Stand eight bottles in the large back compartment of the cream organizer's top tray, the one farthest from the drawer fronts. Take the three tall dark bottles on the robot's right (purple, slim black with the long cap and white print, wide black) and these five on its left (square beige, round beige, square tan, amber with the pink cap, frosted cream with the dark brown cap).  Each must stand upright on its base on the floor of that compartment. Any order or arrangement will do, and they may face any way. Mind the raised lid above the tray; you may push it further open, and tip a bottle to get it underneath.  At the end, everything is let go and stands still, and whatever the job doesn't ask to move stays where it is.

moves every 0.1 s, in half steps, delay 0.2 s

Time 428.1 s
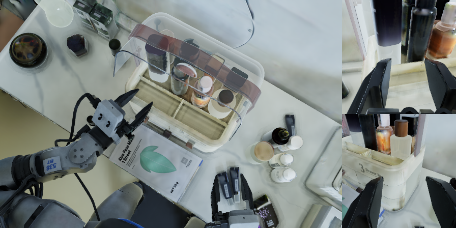C578 R526671258494512599600499506047e543657167 L484669296568517571572498431037e412664248

L445490477510502497500
L449492477509500499500
L469492483507500500500
L488492491
L500496496
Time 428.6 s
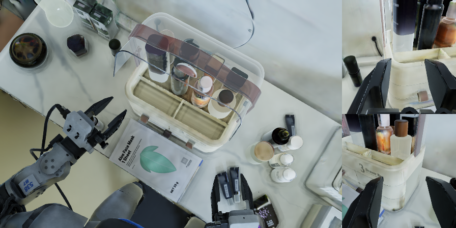C578 R526671258494512599600499506047e543657167 L471669292568513572573499431037e407661230

hold
hold
L499504498
L499504498
hold
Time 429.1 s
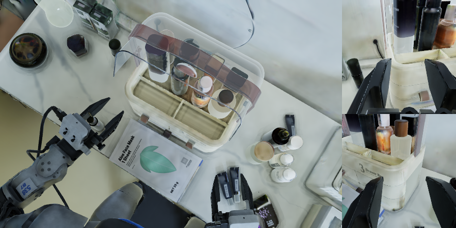C578 R526671258494512599600499506047e543657167 L471668291569511572572501431037e407660228

hold
hold
hold
hold
hold
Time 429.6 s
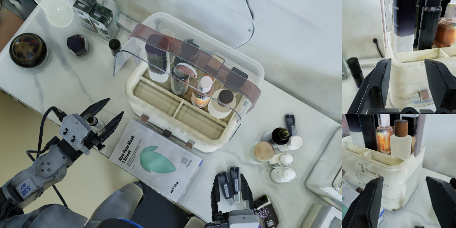C578 R526671258494512599600499506047e543657167 L471668291569511572572501431037e407660228

hold
hold
hold
hold
hold
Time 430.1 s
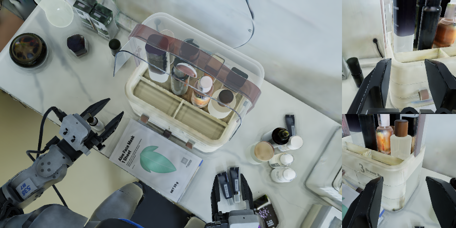C578 R526671258494512599600499506047e543657167 L471668291569511572572501431037e407660228

hold
hold
hold
